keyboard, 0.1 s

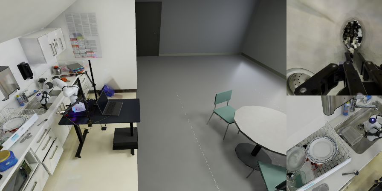R -1708 1680 2081, -5 99 15, 48 16 -86, 15. Camera 1553, 0 56 83, 100 0 0

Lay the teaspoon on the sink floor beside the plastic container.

> z15
